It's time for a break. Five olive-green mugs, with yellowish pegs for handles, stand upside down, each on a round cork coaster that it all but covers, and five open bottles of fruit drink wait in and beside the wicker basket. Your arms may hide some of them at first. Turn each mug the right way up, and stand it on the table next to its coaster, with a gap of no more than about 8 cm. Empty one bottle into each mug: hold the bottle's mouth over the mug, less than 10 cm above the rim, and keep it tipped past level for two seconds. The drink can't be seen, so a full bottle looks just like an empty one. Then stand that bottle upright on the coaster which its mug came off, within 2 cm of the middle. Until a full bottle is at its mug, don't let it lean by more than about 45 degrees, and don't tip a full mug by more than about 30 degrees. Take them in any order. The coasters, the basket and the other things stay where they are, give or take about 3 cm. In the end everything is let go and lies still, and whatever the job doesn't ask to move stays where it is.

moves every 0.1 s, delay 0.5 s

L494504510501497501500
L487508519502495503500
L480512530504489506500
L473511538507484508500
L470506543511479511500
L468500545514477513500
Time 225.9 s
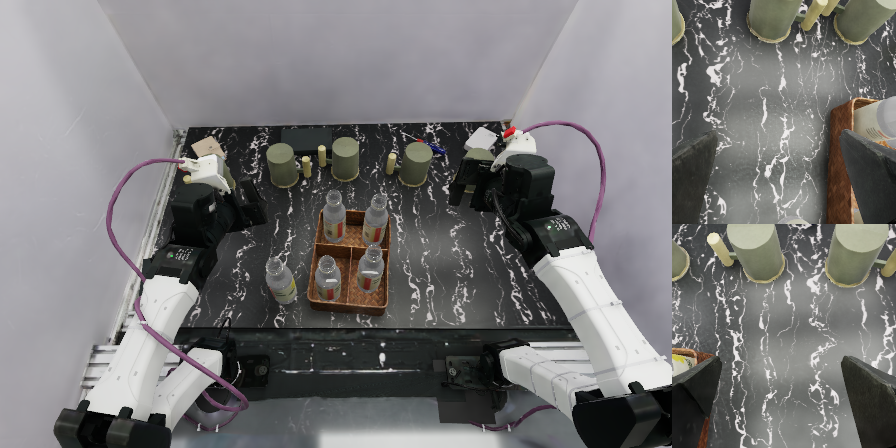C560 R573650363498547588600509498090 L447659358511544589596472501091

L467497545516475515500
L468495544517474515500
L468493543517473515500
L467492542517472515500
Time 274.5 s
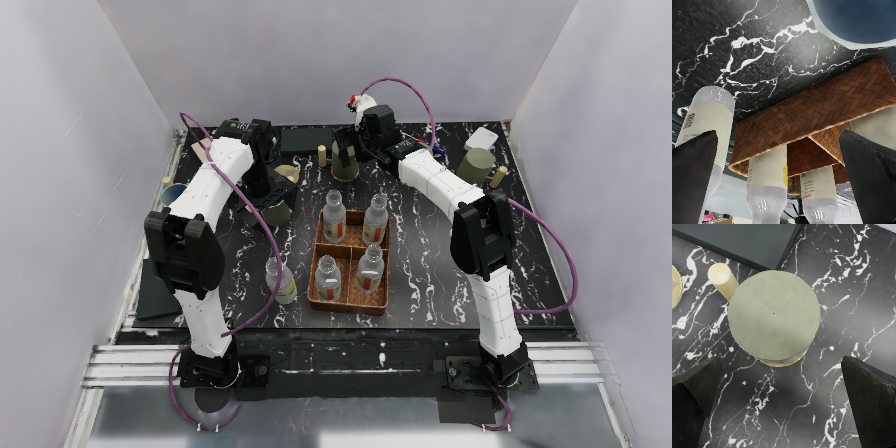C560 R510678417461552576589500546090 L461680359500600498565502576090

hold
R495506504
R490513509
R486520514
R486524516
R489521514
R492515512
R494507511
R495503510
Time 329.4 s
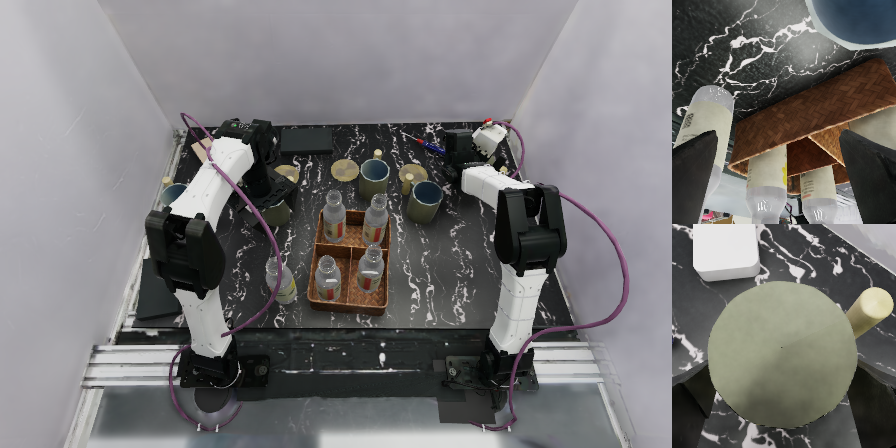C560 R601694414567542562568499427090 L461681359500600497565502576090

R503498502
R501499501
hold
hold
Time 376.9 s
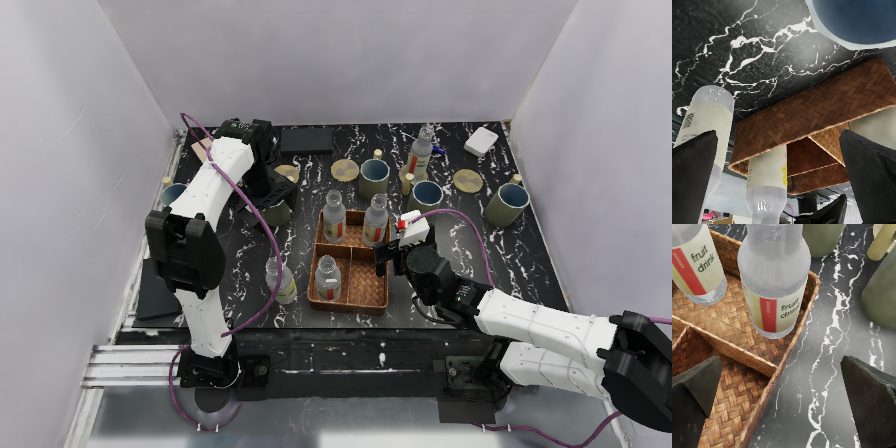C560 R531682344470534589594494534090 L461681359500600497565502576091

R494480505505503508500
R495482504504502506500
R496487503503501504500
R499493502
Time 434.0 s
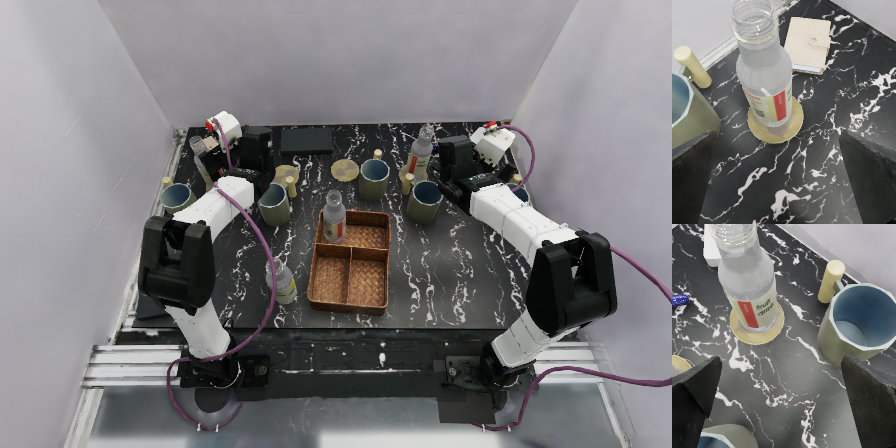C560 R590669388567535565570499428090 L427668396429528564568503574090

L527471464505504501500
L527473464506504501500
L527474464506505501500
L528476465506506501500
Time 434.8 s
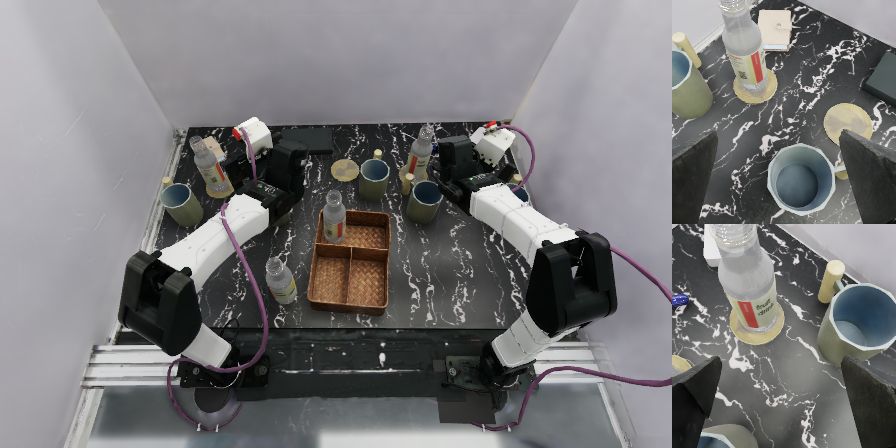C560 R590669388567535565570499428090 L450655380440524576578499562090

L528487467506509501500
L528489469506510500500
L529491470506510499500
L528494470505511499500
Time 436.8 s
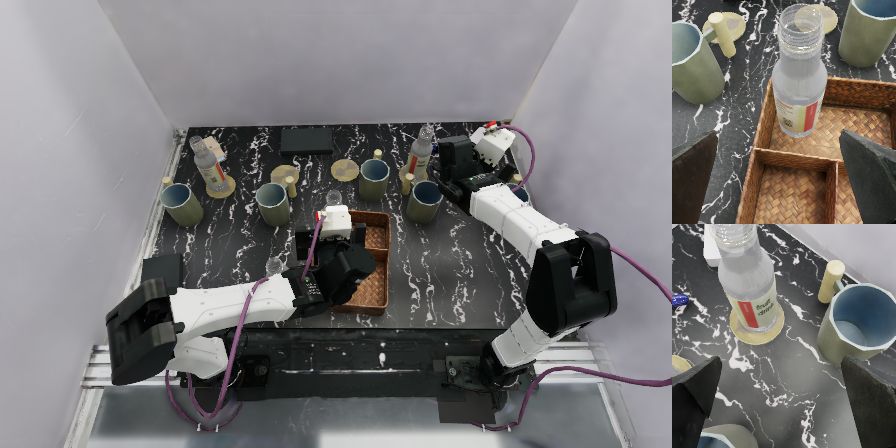C560 R590669388567535565570499428090 L494672347492524597600504507090

L505506506
L503506506
L501503506
L501500505
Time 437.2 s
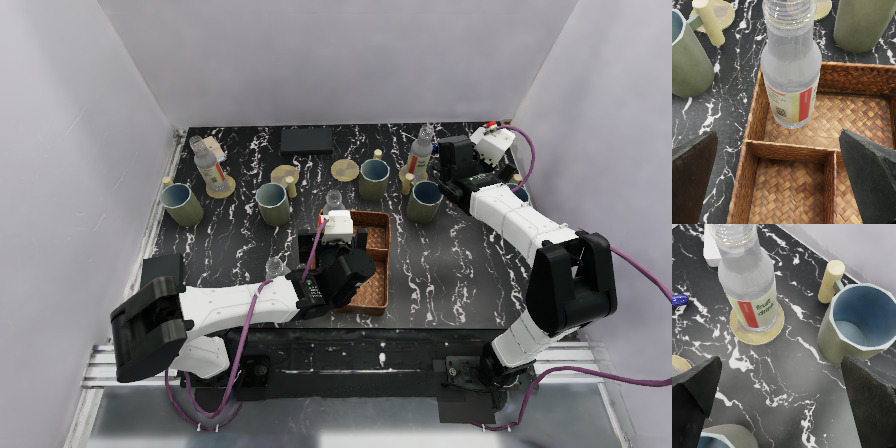C560 R590669388567535565570499428090 L495675346496526596600503504090

L501497504
L500497503
L499497503
L499497503
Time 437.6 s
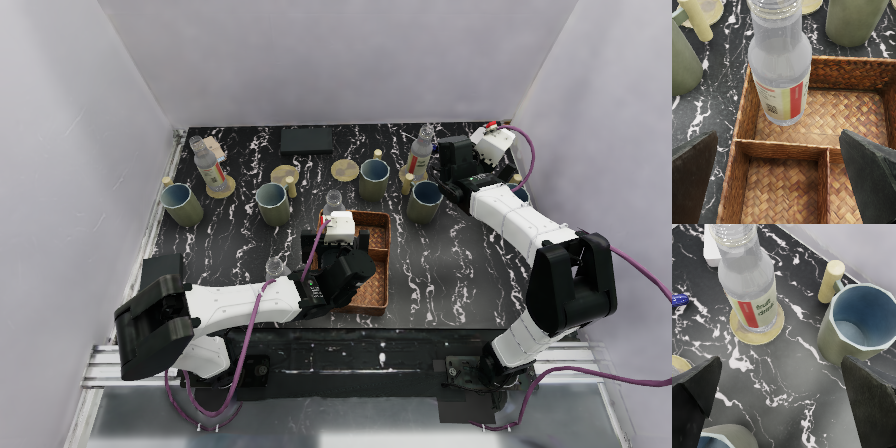C560 R590669388567535565570499428090 L496678347498528596600503502090

L499498502
L500498501
hold
hold
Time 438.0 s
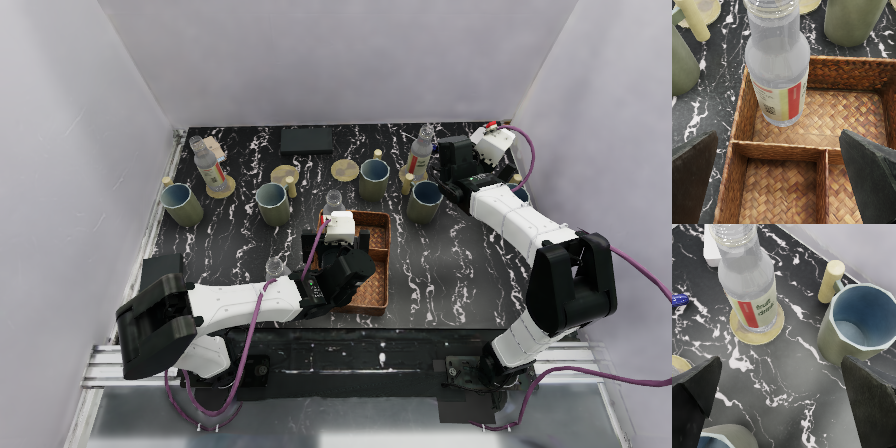C560 R590669388567535565570499428090 L497678347498527596600502501090

hold
L500502511
L500506521
L500509531
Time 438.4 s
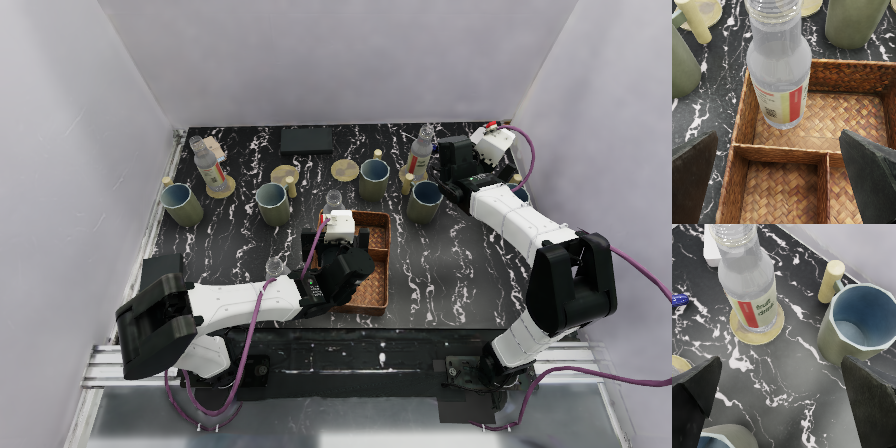C560 R590669388567535565570499428090 L497678348498527596600502502090

L501510533
L505506528500503499500
L507501523501504498500
L509498520501504497500
L509496518502503497500
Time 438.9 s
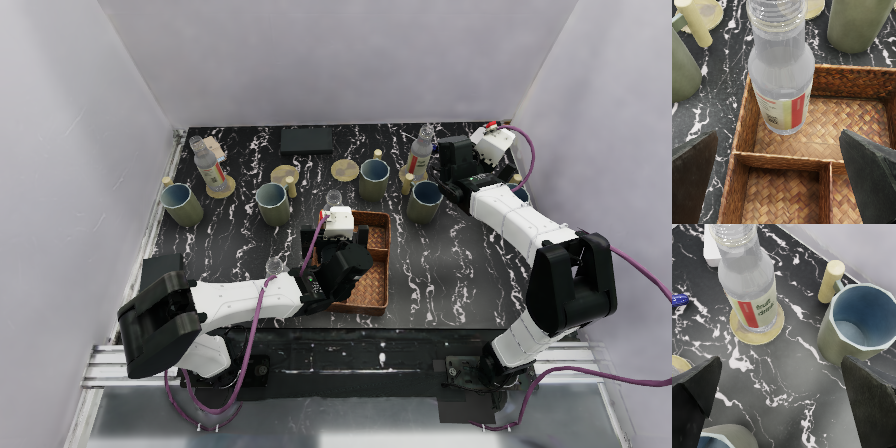C560 R590669388567535565570499428090 L495679353496527596600503503090

L509495516502502497500
L509493513502502497500
L510490512502501496500
L509489513503501496500
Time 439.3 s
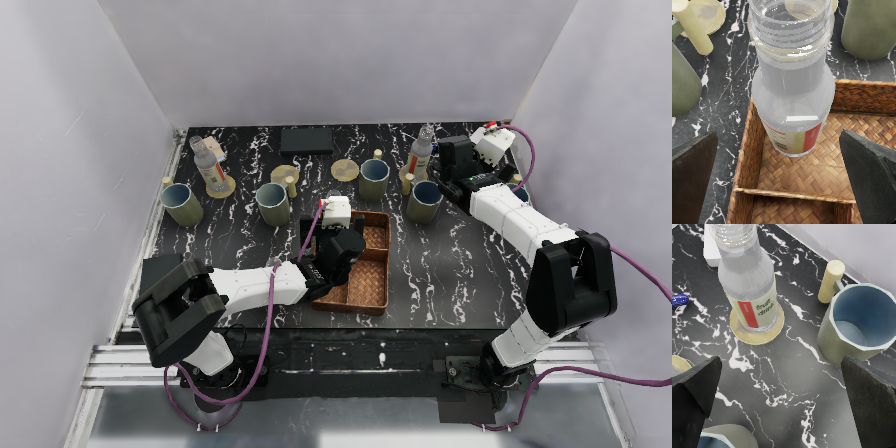C560 R590669388567535565570499428090 L494684360496529596600505503090

L509489514503501496500
L508491515502501496500
L508490512502501496500
L509488509502501496500
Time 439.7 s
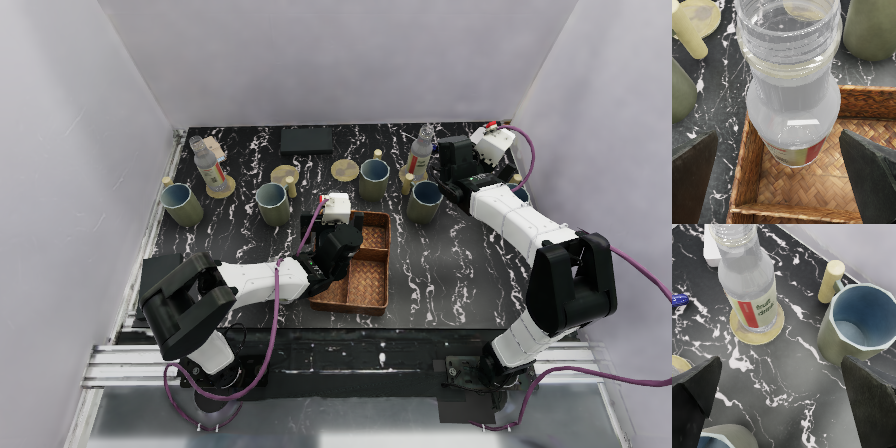C560 R590669388567535565570499428090 L494686363497530595600506501090

L509488506503501496500
L508488505503501496500
L508488505503500496500
L508489505502500497500
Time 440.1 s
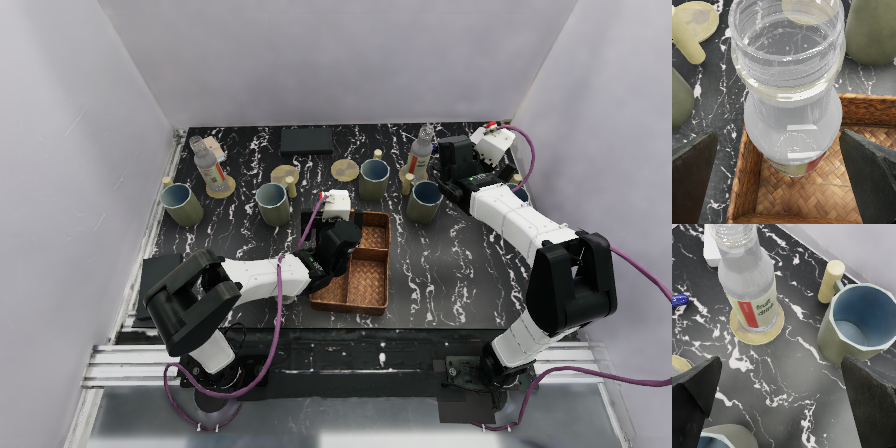C560 R590669388567535565570499428090 L494687366497530595600505502090

L507491504502500497500
L505494503
hold
hold
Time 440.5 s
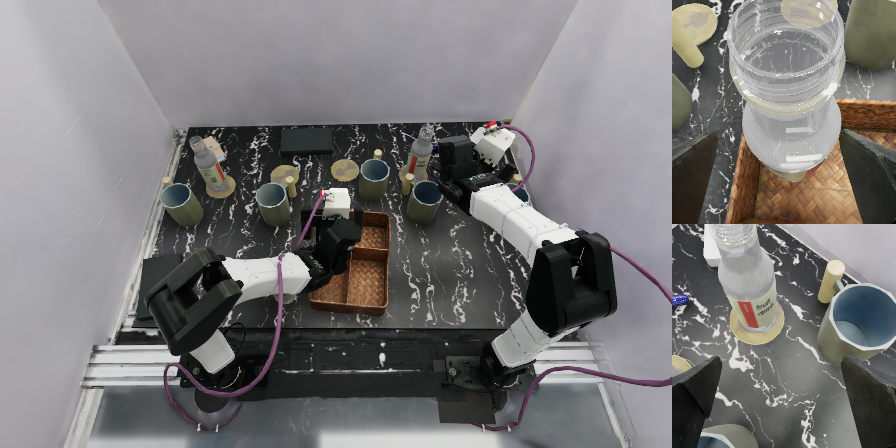C560 R590669388567535565570499428090 L495686366498529596600504501090

hold
hold
hold
L500500499500500500460
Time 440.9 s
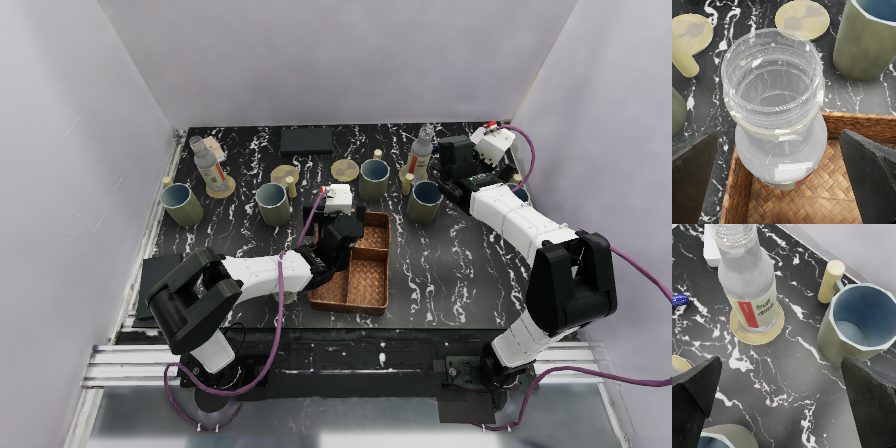C560 R590669388567535565570499428090 L496683368498527596600502501090

L500500499500500500460
L500500500500500500460
L499500500500500500460
L499500500500500500460
L499500499500500500460
L499487499
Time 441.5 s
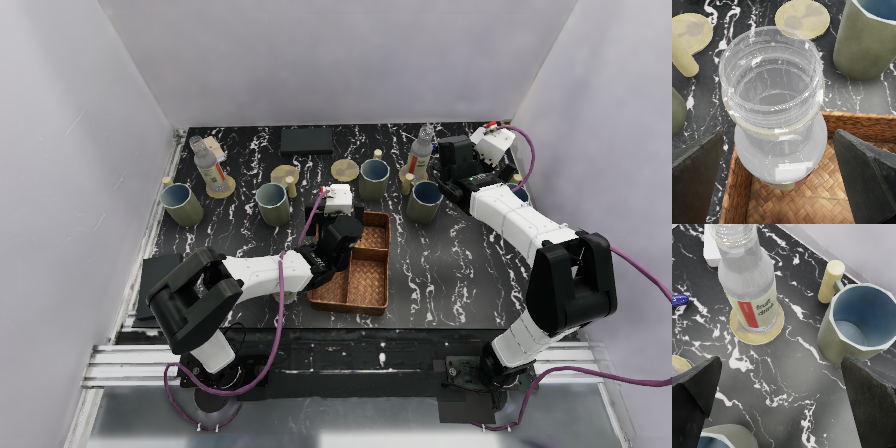C560 R590669388567535565570499428090 L496684368499527596600502501059

L499475500
L499461500
L499447499
L499434500503499497490
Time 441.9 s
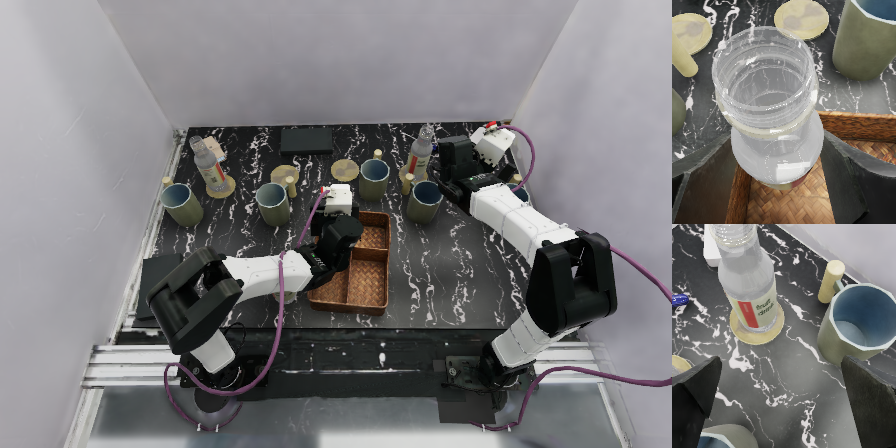C560 R590669388567535565570499428090 L496684368499528596600502501059

L499424501505499494490
L498421501506499493490
L496425500505498494490
L484437495502500498490
L472447492499501500490
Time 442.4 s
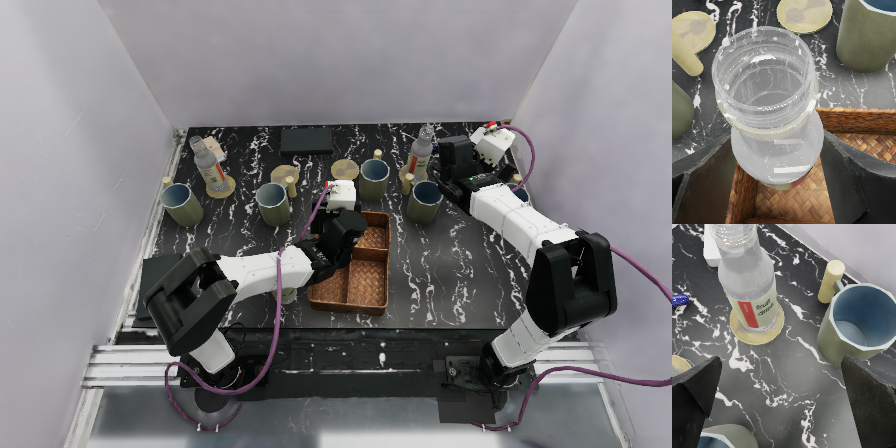C560 R590669388567535565570499428090 L496679367498533595600508500059

L459463488497503503490
L450472489495503505490
L447479491495504506490
L448489491495505507490
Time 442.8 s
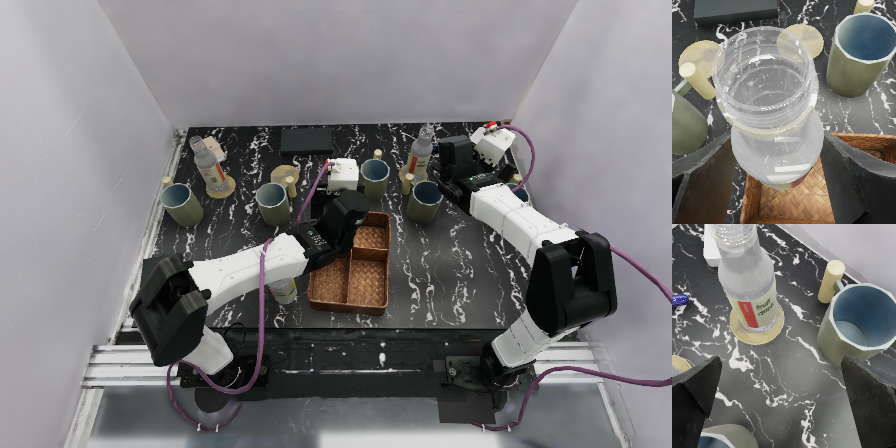C560 R590669388567535565570499428090 L498663368498531595600506500059

L450499491494506508490
L452506492493507509490
L454508495494508509490
L456507498495508508490
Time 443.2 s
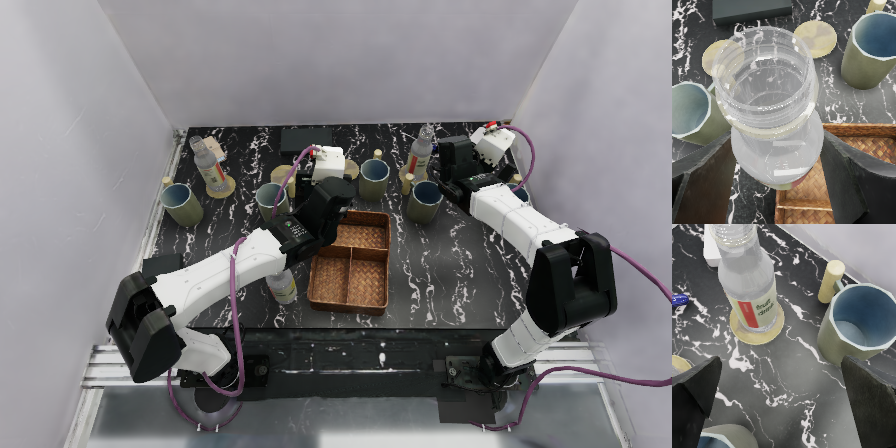C560 R590669388567535565570499428090 L486656366499538593599510497059

L458506500496509507490
L460504503498509507490
L462505506499510506490
L463506508501510506490
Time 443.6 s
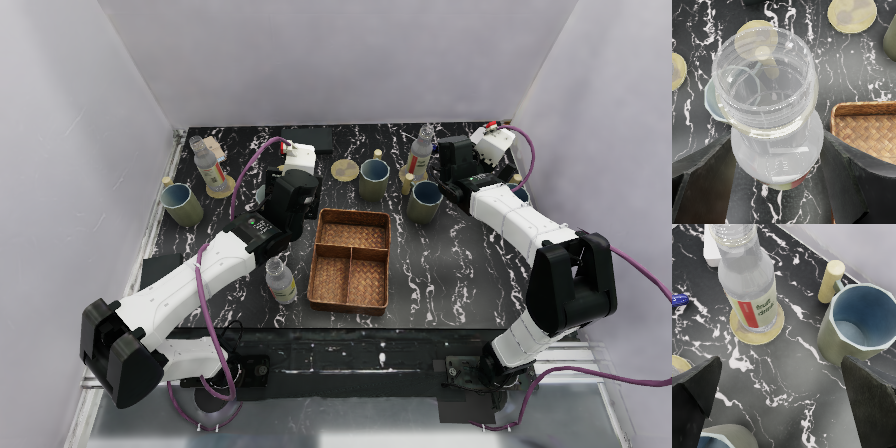C560 R590669388567535565570499428090 L470660364498547588598517493059

L465506511502511505490
L469502514505511504490
L481493514508510502490
L487488516510510502490
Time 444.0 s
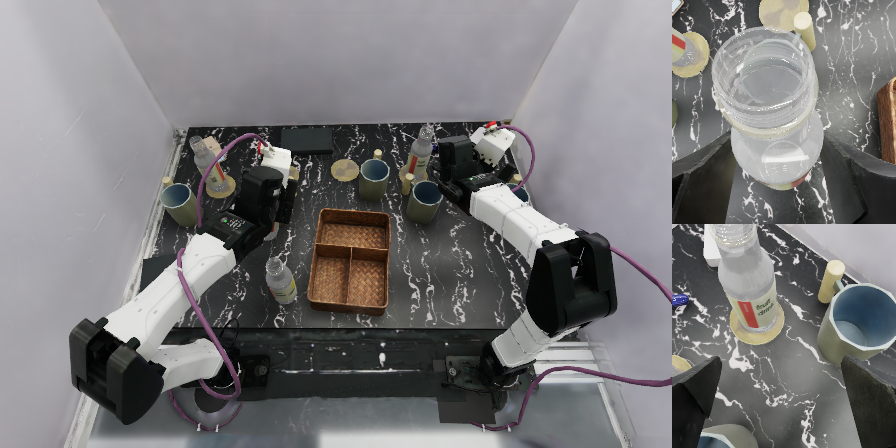C560 R590669388567535565570499428090 L456666365498555583597523487059

L490487517511509501490
L489489517510508501490
L487491516510506501490
L491490514509505501490
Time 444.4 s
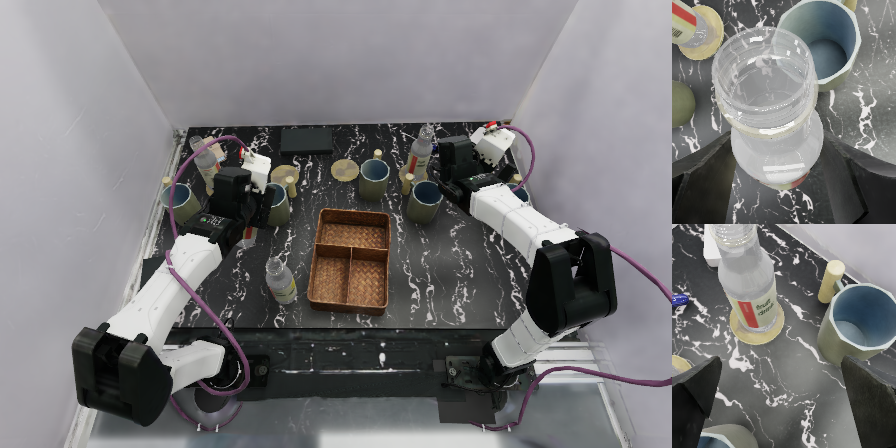C560 R590669388567535565570499428090 L443673366499562578595526481059

L495490513509505501490
L496489512509505501490
L494489512509504501490
L492489512509503501490
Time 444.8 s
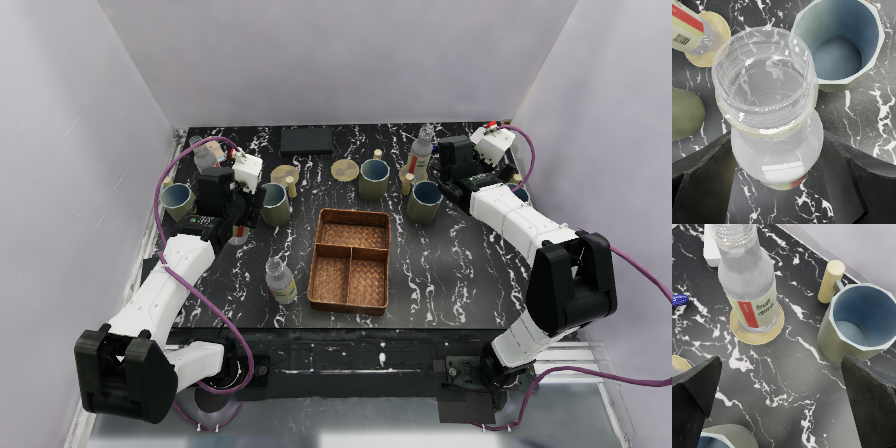C560 R590669388567535565570499428090 L438674367502561579594526478059

L491490512508503501490
L493489512508503501490
L496489511509503501490
L499487510509503501490
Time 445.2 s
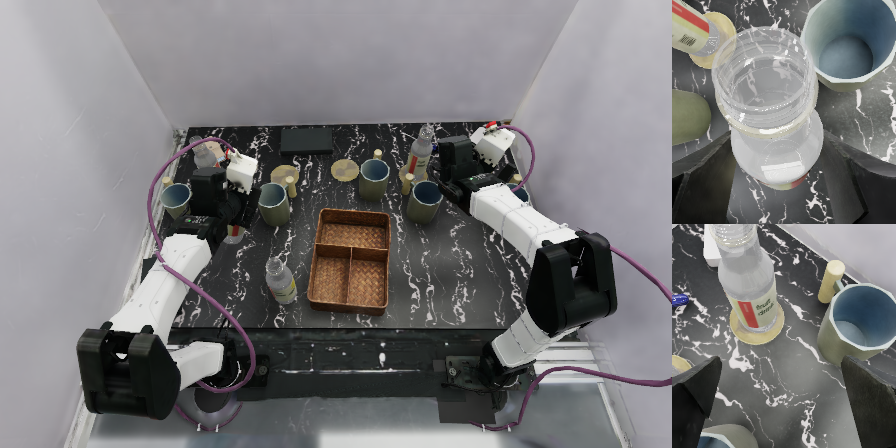C560 R590669388567535565570499428090 L436675368504561579593526475059

L500486510509503501490
L500485510509503501490
L500485510509502501490
L500486510509502500490
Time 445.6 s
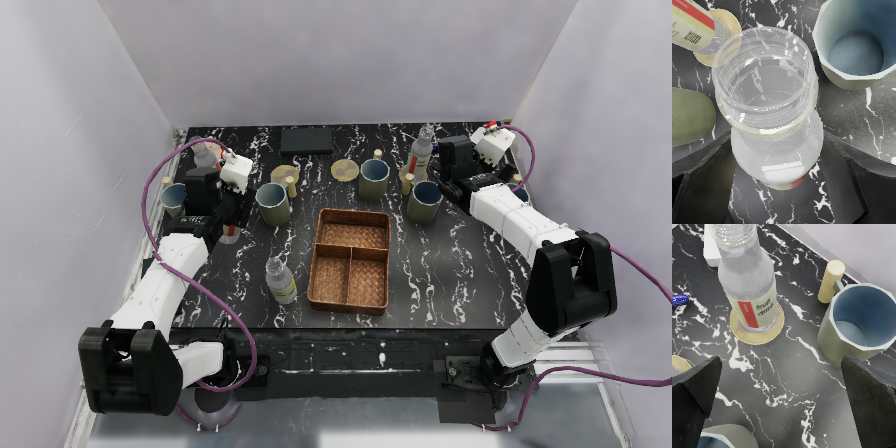C560 R590669388567535565570499428090 L434676369504561579593526475059

L500487508507501500490
L500489505506501500490
L500491503504500500490
L500493501
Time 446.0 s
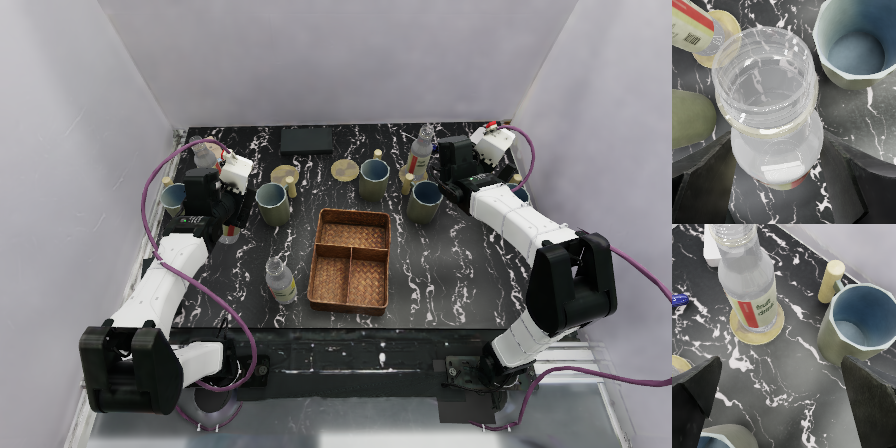C560 R590669388567535565570499428090 L434676369505560580593527474059

L500495500
L500497499
L500498499
hold
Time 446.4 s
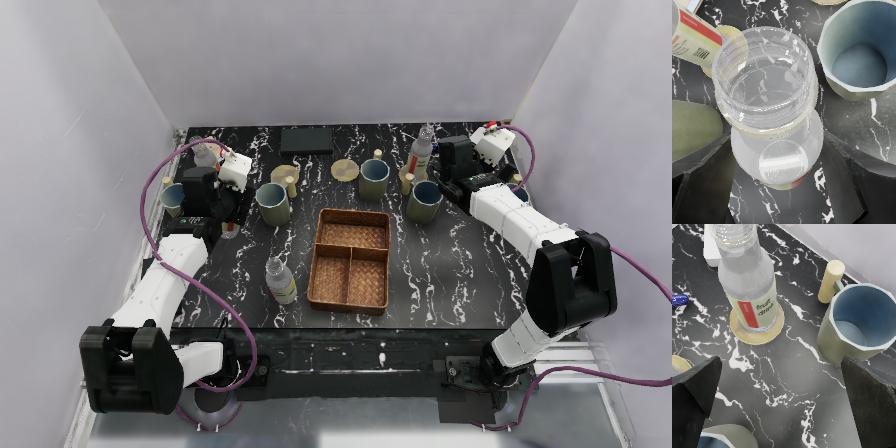C560 R590669388567535565570499428090 L434674372506556583592529474059

hold
hold
hold
L501507500496500506490
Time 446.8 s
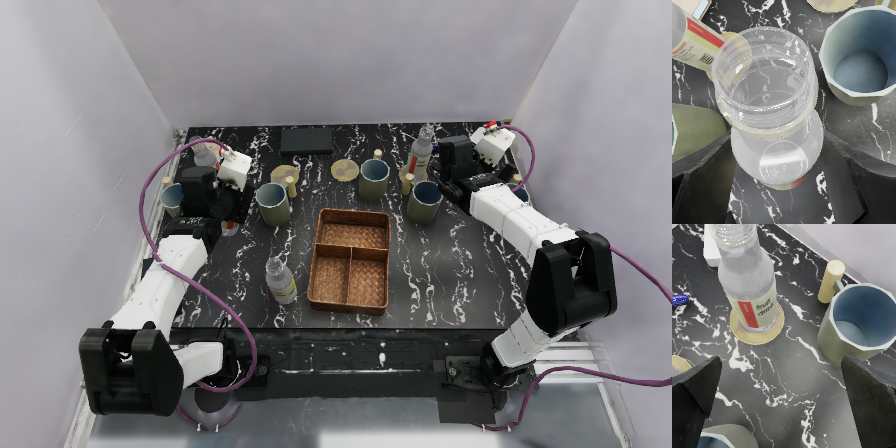C560 R590669388567535565570499428090 L434673372506555584592529475059

L503513501492500512490
L504518502488500518490
L505523504484499522490
L501520504482499525490
L495514502483497527490
L490506499483497528490
L487502496483497529490
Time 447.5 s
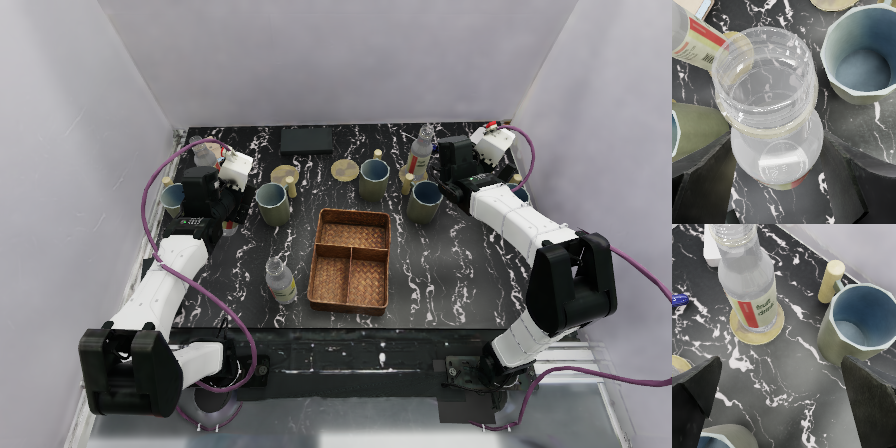C560 R590669388567535565570499428090 L435674372503557582590534473059

L486501493482497530490
L485501491481497531490
L485502489479497532490
L485502488478497532490
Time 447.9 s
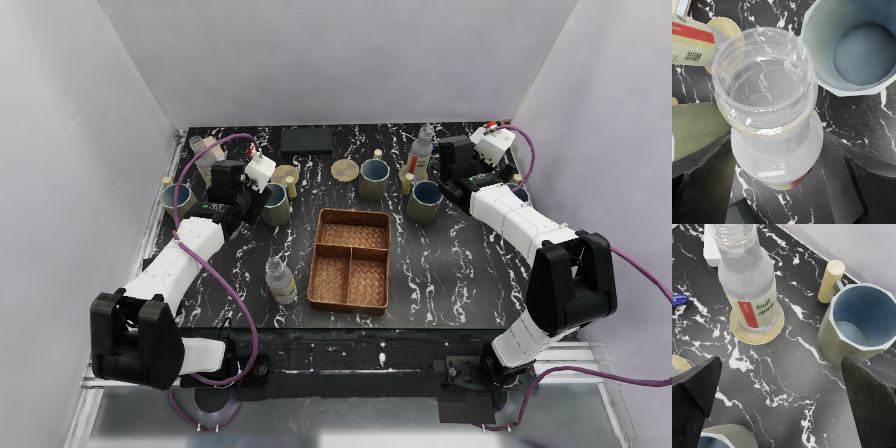C560 R590669388567535565570499428090 L438679374493567574582546466059

L484500488478497533490
L484498486478497534490
L484496485477497535490
L483493484477497536490
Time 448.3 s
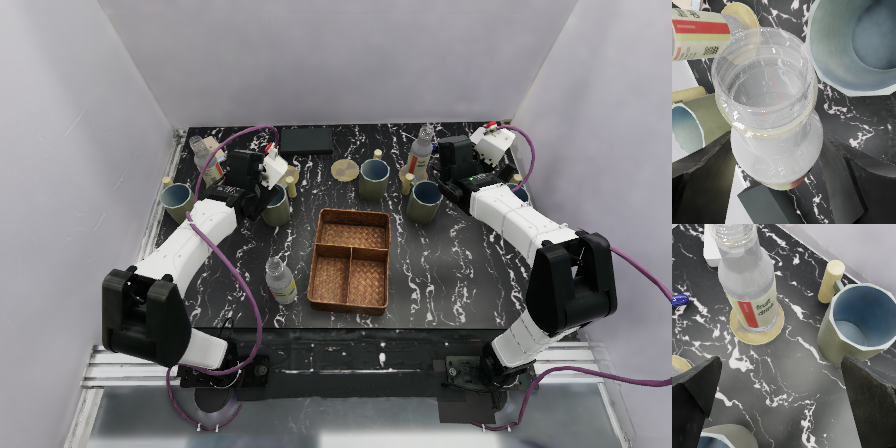C560 R590669388567535565570499428090 L438678375479572566571558460059

L483491484476497537490
L482489483476498538490
L483486483475498539490
L483484482475498540490
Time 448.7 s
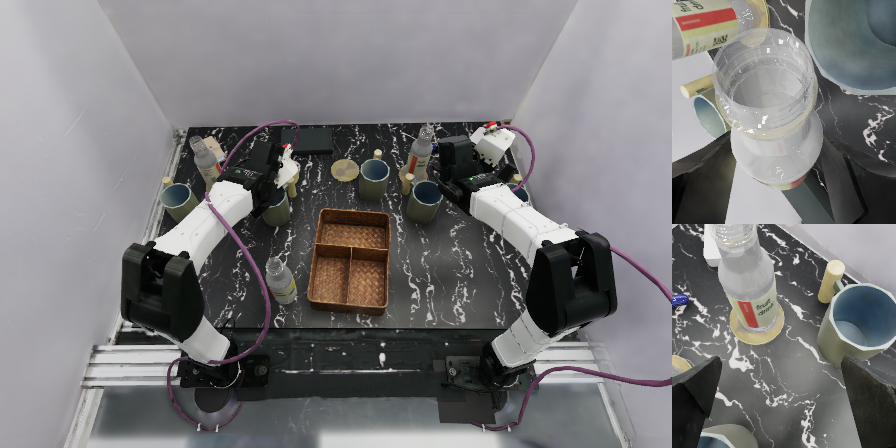C560 R590669388567535565570499428090 L438677376464575556559565452059

L483482482477499539490
L483481481478499537490
L482482480482499532490
L482482482485499527490
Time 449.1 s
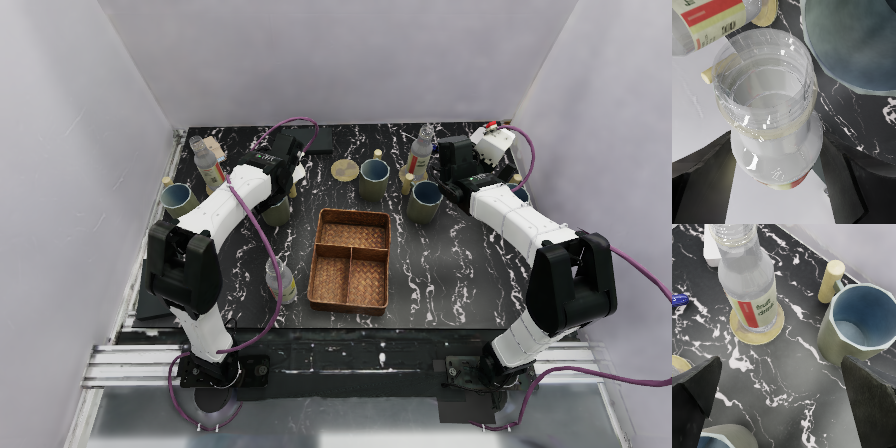C560 R590669388567535565570499428090 L439676377449573546546568443059

L483483483488500523490
L484484485489500521490
L485485487490500520490
L486485488491501519490
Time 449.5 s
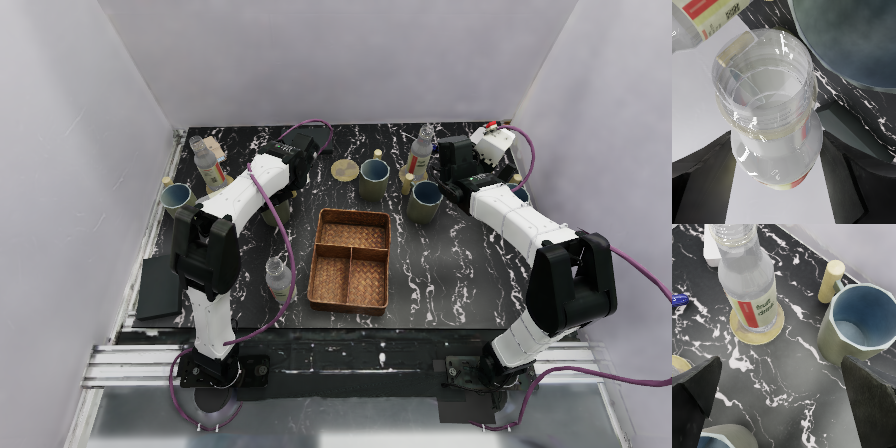C560 R590669388567535565570499428090 L440675377437568537534567434059

L486487488491501519490
L487487487491501516490
L487488488492501514490
L488489489494500511490
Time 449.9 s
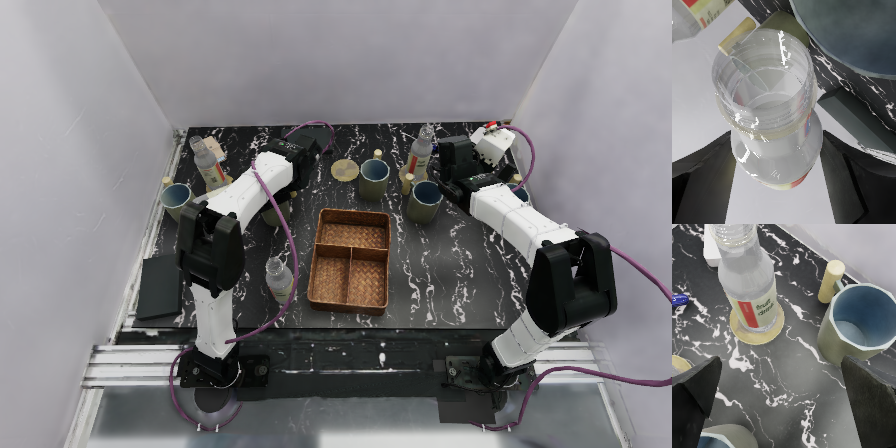C560 R590669388567535565570499428090 L439674376434567535532567433059

L490490492495500509490
L493493493496500506490
L496497495497500503490
L498499497
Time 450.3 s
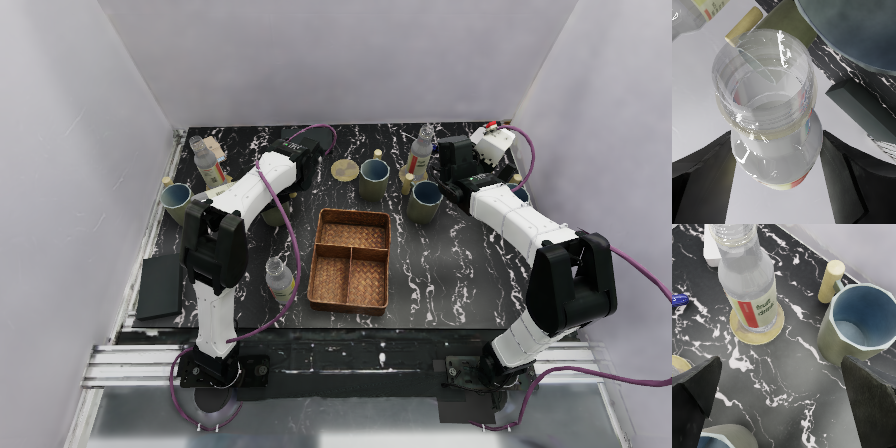C560 R590669388567535565570499428090 L438673375429562533526567430059

hold
hold
hold
hold
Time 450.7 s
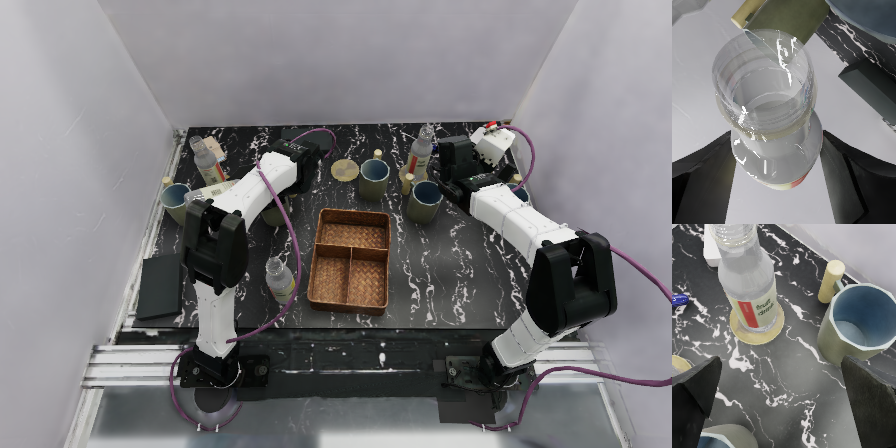C560 R590669388567535565570499428090 L436670374424557531521566428059

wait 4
L500502500510492495490
L500501500521484490490
L501501500534474484490
L501500501543468481490
L500501501548463478490
L499504500549461477490
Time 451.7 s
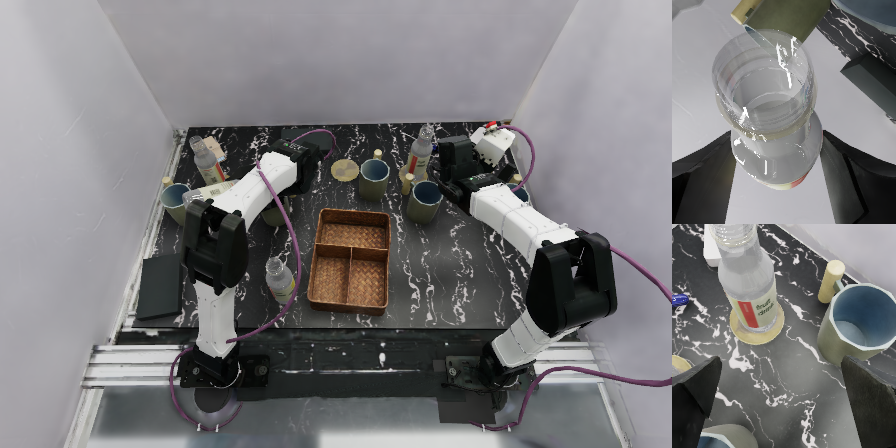C560 R590669388567535565570499428090 L435670373424557531521566428059

L499504500548462478490
L500503500546464479490
L501498514536477483490
L502492527528489486490
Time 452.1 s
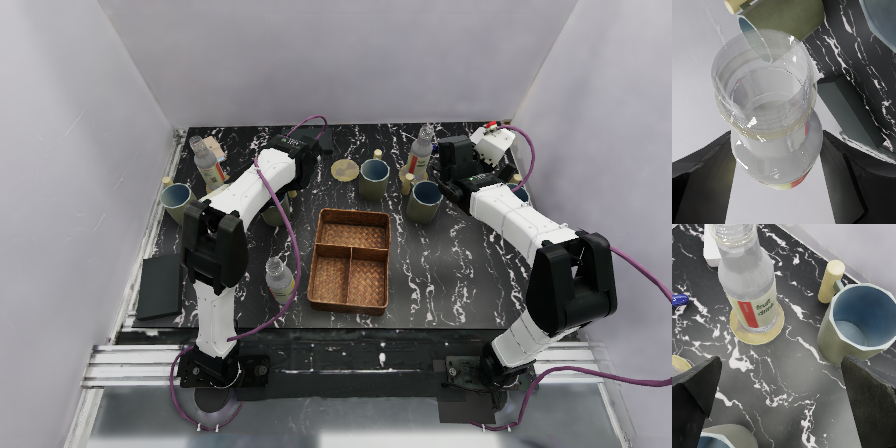C560 R590669388567535565570499428090 L436669373425557533546581463059

L500485538523500488490
L499481544522506489490
L499478545522511489490
L499475544522513488490
